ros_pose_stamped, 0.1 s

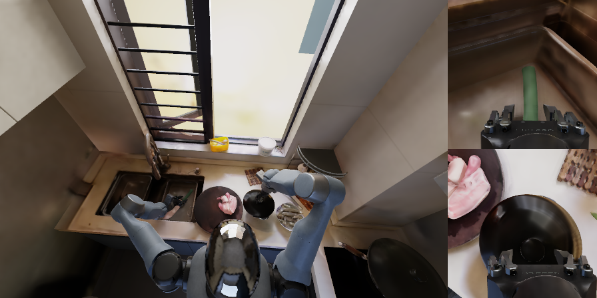R 449 -196 350, 4 3 -100, 64 -76 1, 68. L 531 362 84, 62 -32 -71, -46 -89 0, 49. Camera -56 25 1433, 64 4 -76, 8 -100 2
right_pose: {position: {x: 0.4494, y: -0.1958, z: 0.3500}, orientation: {x: -0.939, y: -0.343, z: -0.026, w: 0.006}}
right_gripper: {position: 0.0685}
left_pose: {position: {x: 0.5311, y: 0.3617, z: 0.0839}, orientation: {x: 0.899, y: -0.219, z: 0.368, w: 0.089}}
left_gripper: {position: 0.0489}

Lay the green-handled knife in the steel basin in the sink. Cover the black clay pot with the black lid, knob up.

right_pose: {position: {x: 0.4461, y: -0.1976, z: 0.3615}, orientation: {x: -0.939, y: -0.344, z: -0.023, w: 0.011}}
right_gripper: {position: 0.0701}
left_pose: {position: {x: 0.5256, y: 0.3621, z: 0.0966}, orientation: {x: 0.898, y: -0.224, z: 0.367, w: 0.092}}
left_gripper: {position: 0.0500}
